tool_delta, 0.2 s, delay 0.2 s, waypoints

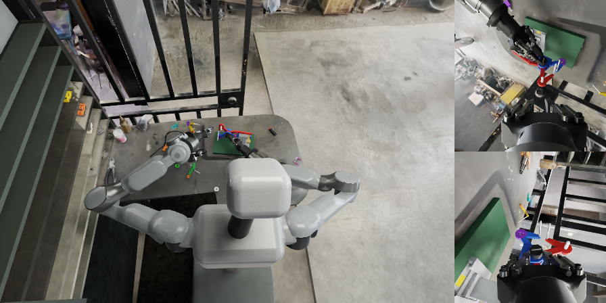R 6 1158 750, -61 20 76, -28 -96 2, 26. L -85 1011 698, 42 53 74, -82 57 6, 25. Camera 1283, 0 87 49, 100 0 0

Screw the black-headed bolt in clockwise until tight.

R501500500475500525474 L500499500500501500501
